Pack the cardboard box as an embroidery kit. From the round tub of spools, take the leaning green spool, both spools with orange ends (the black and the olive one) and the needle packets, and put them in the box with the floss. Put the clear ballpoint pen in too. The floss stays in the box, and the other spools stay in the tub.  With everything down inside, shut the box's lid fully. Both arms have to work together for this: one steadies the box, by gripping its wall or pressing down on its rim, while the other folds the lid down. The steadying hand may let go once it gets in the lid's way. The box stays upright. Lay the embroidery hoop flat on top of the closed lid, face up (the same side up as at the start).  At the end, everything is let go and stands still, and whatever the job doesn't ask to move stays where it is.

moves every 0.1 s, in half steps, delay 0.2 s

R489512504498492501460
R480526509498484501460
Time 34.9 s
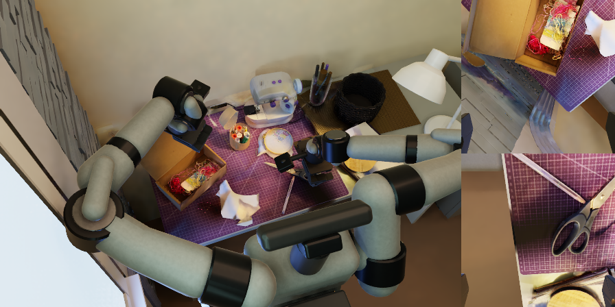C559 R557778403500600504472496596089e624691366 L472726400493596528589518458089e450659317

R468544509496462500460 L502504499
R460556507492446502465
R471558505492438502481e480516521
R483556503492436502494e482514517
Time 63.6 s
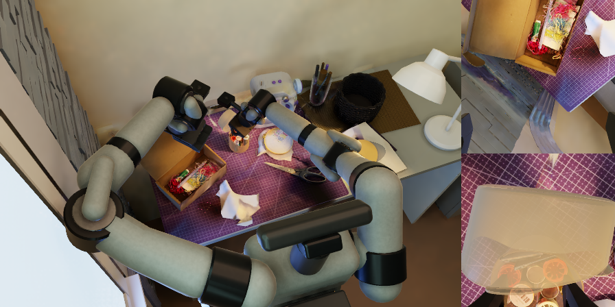C559 R505804457469593521558501581036e570732387 L472726400493596528589518458089e450659317

R499488510
R499494505
R499498503
hold
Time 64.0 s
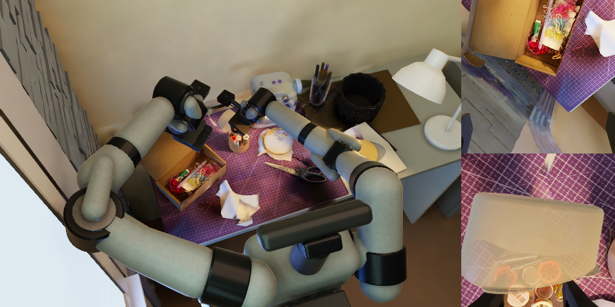C559 R505802458469593522558500581036e570731387 L472726400493596528589518458089e450659317

R502496496
R507494492
R512492477
R528500465
R528508465499504498464
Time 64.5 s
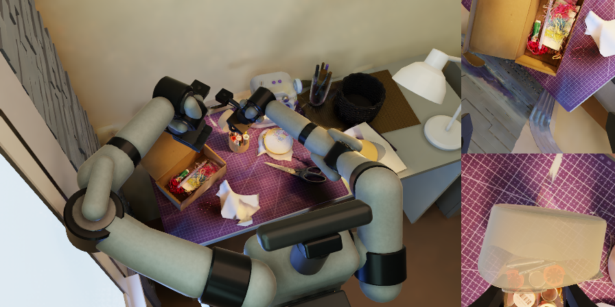C559 R503799457467592523558500582036e571732387 L472726400493596528589518458089e450659317

R525512472499504498464
R516514484499502498478
R510512494
R505508497
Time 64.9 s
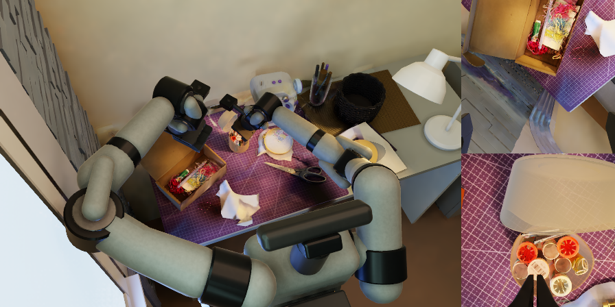C559 R506800451468592524558500581001e577737384 L472726400493596528589518458089e450659317

R506506499
R506506499
R504504500
R504504500
R504504500
R504504500
R503502498
hold
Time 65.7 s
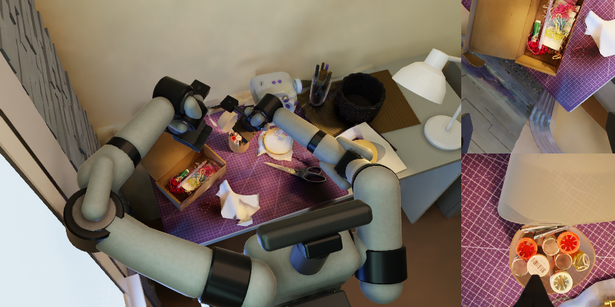C559 R507800451468592524559499581000e578737384 L472726400493596528589518458089e450659317

hold
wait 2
R497506502
R493512504
R491522508
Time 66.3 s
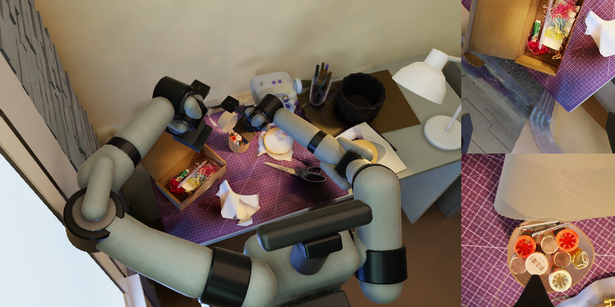C559 R508801451469592524559499581000e578737384 L472726400493596528589518458089e450659317

R482524508
R483522503
R488518500
R492512498
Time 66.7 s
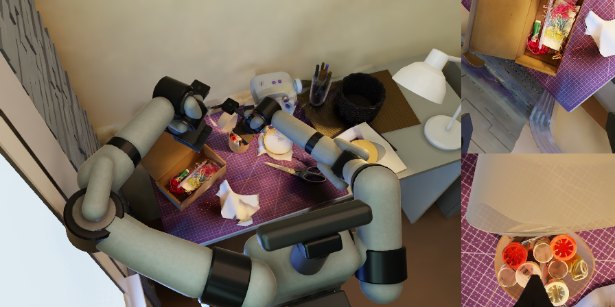C559 R507806453470592524560499580000e576738384 L472726400493596528589518458089e450659317

R495510496
R495506496
R495506496
R494506494
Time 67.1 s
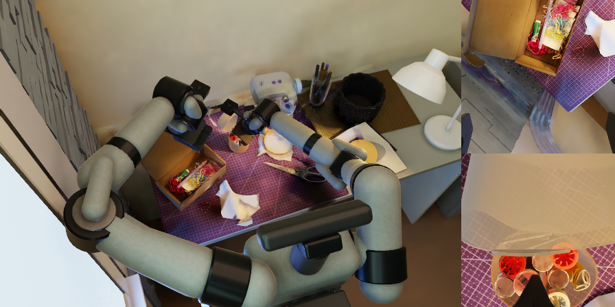C559 R507807453469592525560498580000e575738384 L472726400493596528589518458089e450659317

R496506493
R497506495
R497506495
R497504495
R499504494
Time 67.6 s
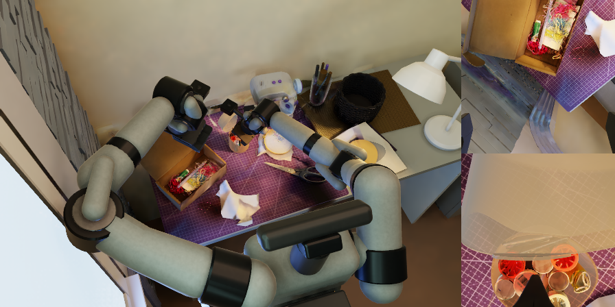C559 R507807454469592525560498580000e575738384 L472726400493596528589518458089e450659317

R499504494
R507504492
R515504489
R525506488
R533504493
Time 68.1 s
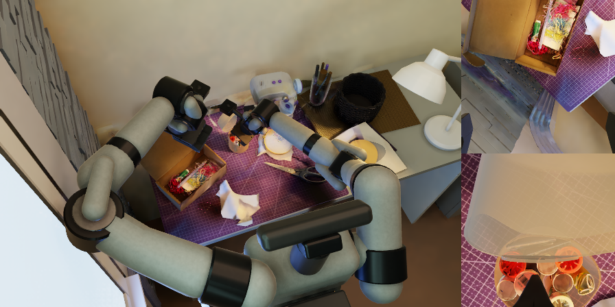C559 R506807453468591525559499581000e575738384 L472726400493596528589518458089e450659317

R528504493
R523504496
R515496498
R512488500
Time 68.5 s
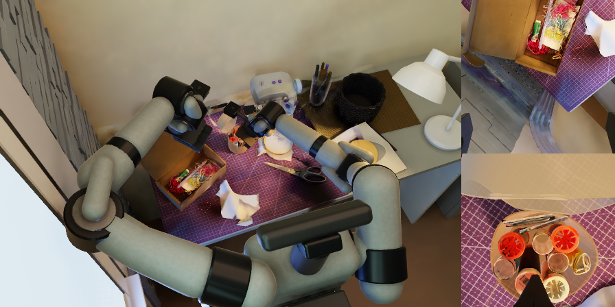C559 R509808451467591524558500581000e580739383 L472726400493596528589518458089e450659317

R505470501
R499452503
R485454495
R478460490
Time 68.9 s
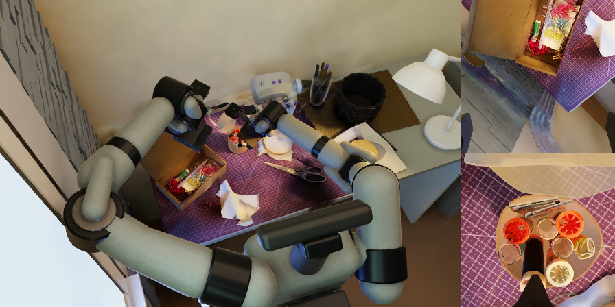C559 R510805448468592521558501581000e581740382 L472726400493596528589518458089e450659317

R481486495
R482504501
R496506509
R501496509
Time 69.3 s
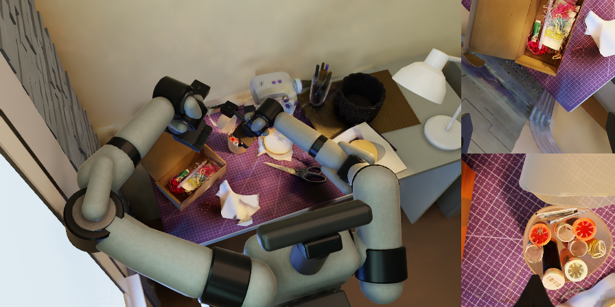C559 R507802446468592522559500581000e580740382 L472726400493596528589518458089e450659317

R498490508
R498490508
R498490508
R498490508
R499492505
R499494505
R500496504
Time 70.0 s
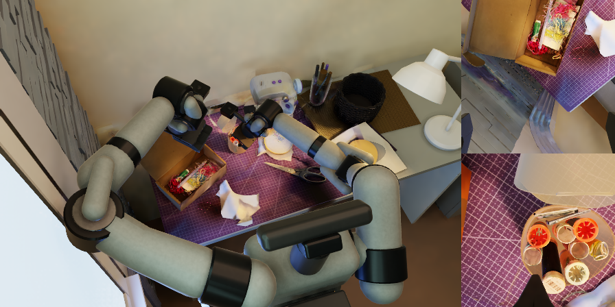C559 R507803446469592522559500581000e579740382 L472726400493596528589518458089e450659317

R502498503
hold
hold
R495504503499502498500
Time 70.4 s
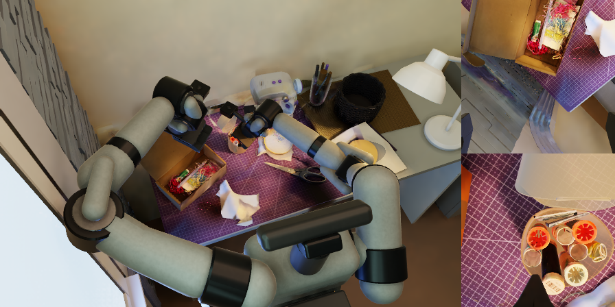C559 R507802447469592523559500581000e579740382 L472726400493596528589518458089e450659317

R489508504
R482518506
R481526507
R488526503
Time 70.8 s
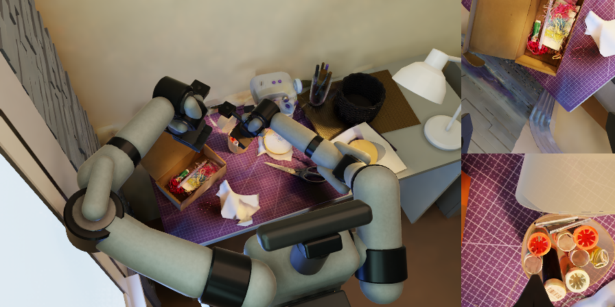C559 R505803448470592524560499580000e577740383 L472726400493596528589518458089e450659317

R491524496
R498518497
R500514496
R497508495
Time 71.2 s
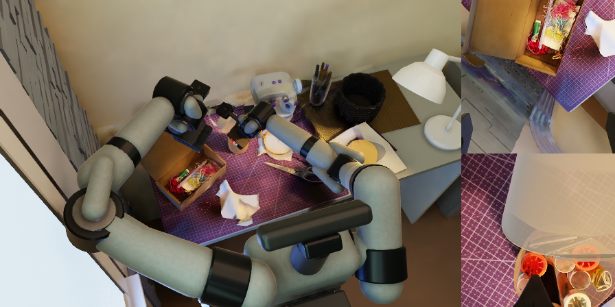C559 R504808450470592525560498580000e574740383 L472726400493596528589518458089e450659317

R498506492
R498506492
R498506492
R498506492
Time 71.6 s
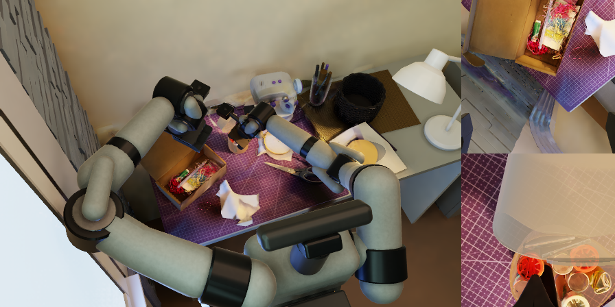C559 R504808450470592525560498580000e573740383 L472726400493596528589518458089e450659317

R499504494
R500504496
R500504496
R501504497
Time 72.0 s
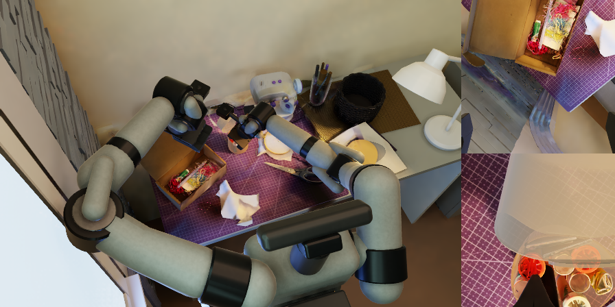C559 R504808450470592524560499580000e574740383 L472726400493596528589518458089e450659317

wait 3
R507502496
R513504495
R518504494
R524502498
R522502499
R518502499
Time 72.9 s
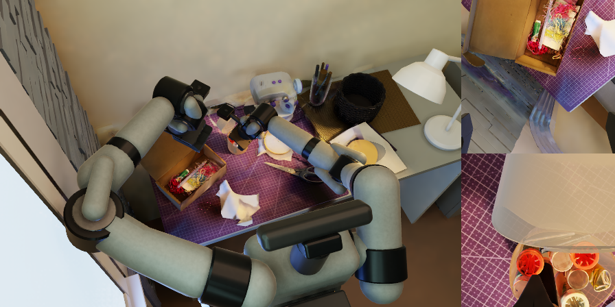C559 R505808449469592524559499580000e576740382 L472726400493596528589518458089e450659317

R511494498
R506488499
R500466504
R495446512
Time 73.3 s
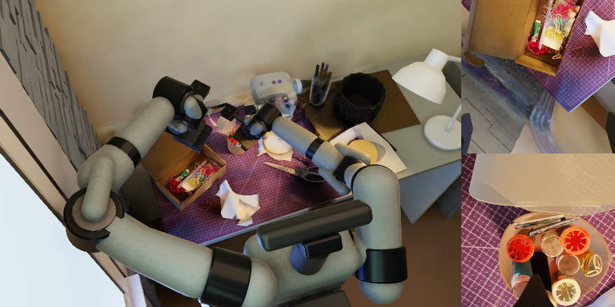C559 R508808448469592523559499580000e577740383 L472726400493596528589518458089e450659317

R482444536
R473452557
R472478544502502503538
R472494528503500505538
